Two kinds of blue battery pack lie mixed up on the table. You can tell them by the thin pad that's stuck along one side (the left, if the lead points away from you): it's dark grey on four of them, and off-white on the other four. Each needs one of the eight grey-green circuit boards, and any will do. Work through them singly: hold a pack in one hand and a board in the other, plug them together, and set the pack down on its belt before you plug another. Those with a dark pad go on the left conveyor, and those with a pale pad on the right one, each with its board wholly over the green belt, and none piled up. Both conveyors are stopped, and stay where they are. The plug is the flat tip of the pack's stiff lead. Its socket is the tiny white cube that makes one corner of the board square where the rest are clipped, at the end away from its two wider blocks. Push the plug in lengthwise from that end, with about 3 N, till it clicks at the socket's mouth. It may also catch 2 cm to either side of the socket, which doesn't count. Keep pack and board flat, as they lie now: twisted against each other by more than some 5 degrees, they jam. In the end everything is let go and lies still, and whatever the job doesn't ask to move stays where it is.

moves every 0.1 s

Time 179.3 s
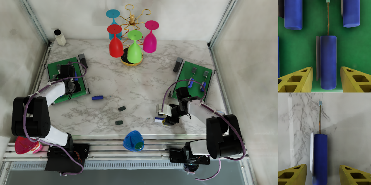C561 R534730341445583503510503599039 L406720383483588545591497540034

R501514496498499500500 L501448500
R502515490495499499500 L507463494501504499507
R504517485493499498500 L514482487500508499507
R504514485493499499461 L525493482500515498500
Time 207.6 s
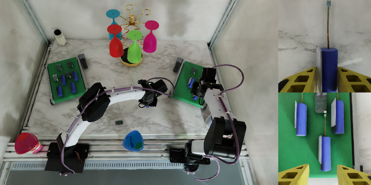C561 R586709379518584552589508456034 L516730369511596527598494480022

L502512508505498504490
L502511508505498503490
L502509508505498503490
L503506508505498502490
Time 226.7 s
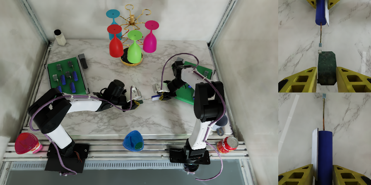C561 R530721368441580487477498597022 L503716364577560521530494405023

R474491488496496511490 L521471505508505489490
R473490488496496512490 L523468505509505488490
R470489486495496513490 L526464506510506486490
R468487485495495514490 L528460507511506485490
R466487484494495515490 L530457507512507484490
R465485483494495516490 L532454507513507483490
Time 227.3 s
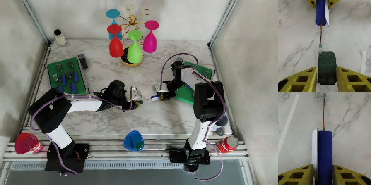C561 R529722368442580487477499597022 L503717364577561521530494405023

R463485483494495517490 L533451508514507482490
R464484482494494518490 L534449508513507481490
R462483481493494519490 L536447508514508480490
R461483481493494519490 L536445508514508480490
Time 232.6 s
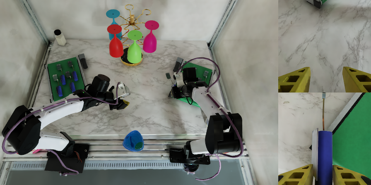C561 R554714379487586548598505517022 L489701359578560520529494404040

R527496522507536494490
R527496522507536493490
R527496523507536493490
R527496524506536493490
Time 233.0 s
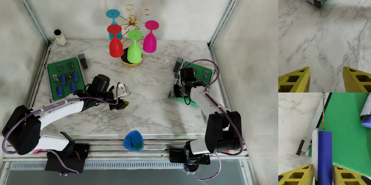C561 R560715380503587549599503489022 L489701359577560520529494405040

R527495523506534493490
R525496521506531493490
R522505517506525493490
R519511515505519492490
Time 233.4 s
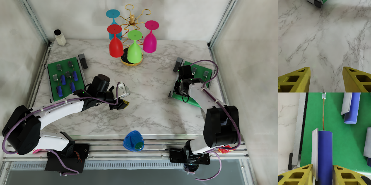C561 R564716383515587546594502466022 L489701359577560520529494405040

R516512515505515492490
R514512515506511492490
R513511515507509493490
R512511515507507493490
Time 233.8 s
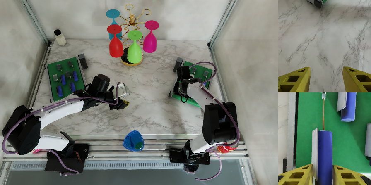C561 R565719383518588545592501461022 L489701359577560520529494405040

R512512514506506493490
R512510514506506492490
R512510514506506492490
R512510513506506492490
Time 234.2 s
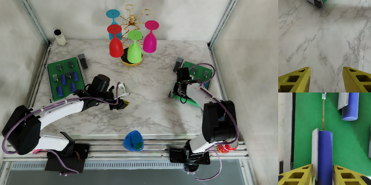C561 R565722383518588545592501460022 L489701359577560520529494405040

R512510513506505493490
R512508512506505493490
R512505513506505493490
R511503513506505493490
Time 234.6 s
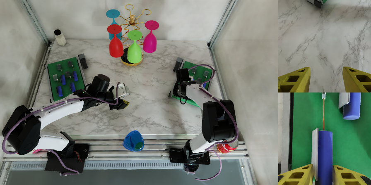C561 R565723383518587545591502460022 L489701359577560520529494405040

R511503513506505493490
R512503512505505493490
R512503512505505492490
R511503510505505493490
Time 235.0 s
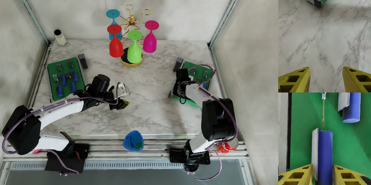C561 R566724385521587546591500458022 L489701359577560520529495405040

R509500508505504494490
R507497506504503496490
R504497504502502497490
R502498502
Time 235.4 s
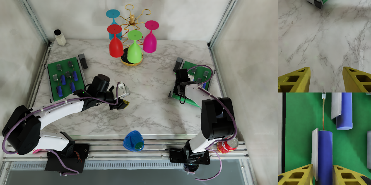C561 R569724386526584548590498455022 L489701359577560521529495405040

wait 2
R499499501
R499499501
R499499501
R499498501
R499498501
R499498501
R499498501
R499498501
R499498501
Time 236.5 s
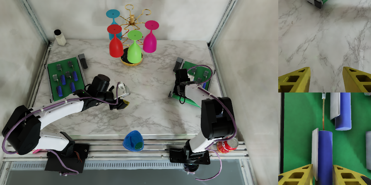C561 R569724386527584548589497455022 L489701359577560521529495405040

hold
hold
hold
R499501498
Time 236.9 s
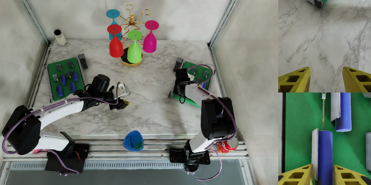C561 R569724387527583548589497455022 L489701359577560521529495405040

hold
hold
hold
hold
R500500500500499501514
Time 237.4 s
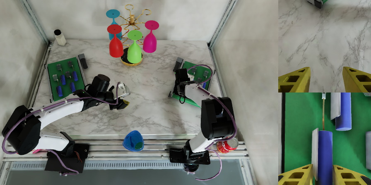C561 R569724386527584548589497455022 L489701359577560521529495405040

R500500500500499501513
R500500500500499501511
hold
R500489500
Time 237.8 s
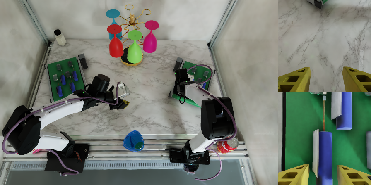C561 R568724386526584548590498455034 L489701359577560521529495405040

R500479500
R500460500
R501446498
R506450491504500499500
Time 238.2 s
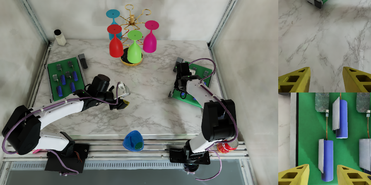C561 R568712390525583550590500456034 L489701359577560521529495405040

R510464482506500499500
R516475470510500498500
R520478466513500497500
R520483472512501497500
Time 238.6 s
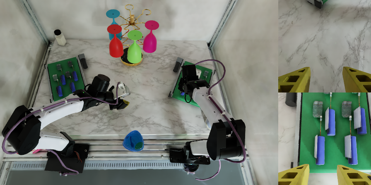C561 R569702383524578558590504457034 L489701359577560521529495405040

R517483485512501497500
R511492496508501497500
R509500498504501497500
R508503499503501497500
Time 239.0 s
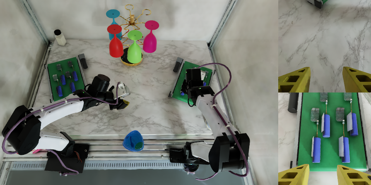C561 R572697379524572565590508457034 L489701359577560521529495405040

R507502500503501497500
R508502499502501498500
R508501499503502498500
R507500499502502498500
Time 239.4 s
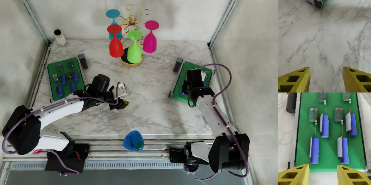C561 R573698379525572565590507457034 L489701359577560521529495405040

R504499500
R502498501
hold
hold
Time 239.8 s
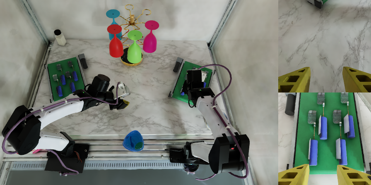C561 R574697379527570566590507457034 L489701359577560521529495405040

hold
hold
hold
hold
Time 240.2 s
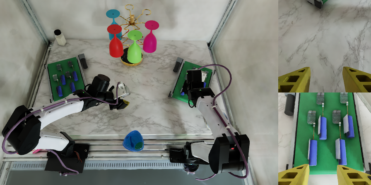C561 R574697379527570566590506456034 L489701359577560521529495405040

hold
hold
hold
hold
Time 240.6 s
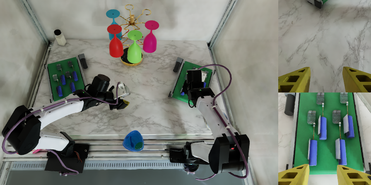C561 R574697379527570566590506456034 L489701359577560521529495405040

hold
hold
hold
hold
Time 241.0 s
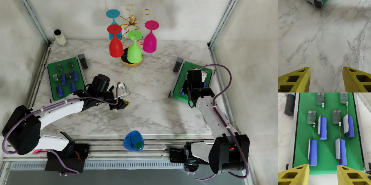C561 R574697379527570566590506456034 L489701359577560521529495405040

done
